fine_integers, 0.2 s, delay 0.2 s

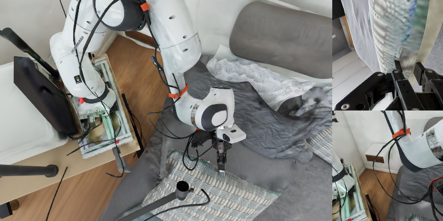R 378 -536 412, -19 -78 -60, 51 44 -74, 24. Camera 167 -456 1215, 11 28 -95, 93 -37 0
37820,-53647,41243,8647,26015,-13744,2433

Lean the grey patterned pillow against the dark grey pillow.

44240,-49277,46198,8903,26147,-12244,1
